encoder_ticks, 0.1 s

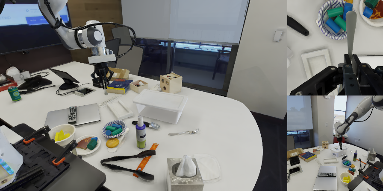R joints -9 22 15 -118 -19 130 -31, 549 26 269, -13 -17 -98, -76 65 -1, 9. Camera -55 -620 655, 75 47 -47, 52 -85 -3
1947,2303,2220,703,1828,3532,1699,9

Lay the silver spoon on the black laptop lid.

2022,2340,2248,748,1837,3504,1789,0
